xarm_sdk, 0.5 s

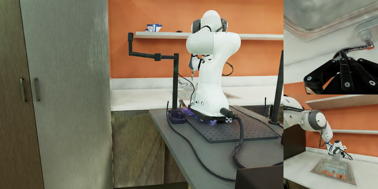R 759 -336 85, 56 -25 -79, 41 91 1, 0. Camera -951 473 350, 97 -12 -22, -12 -99 0
arm.set_servo_cartesian([759.4, -335.8, 85.2, 179.5, 38.0, 155.2])
arm.set_gripper_position(0)

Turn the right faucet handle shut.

arm.set_servo_cartesian([766.3, -342.9, 83.4, 180.1, 37.6, 155.6])
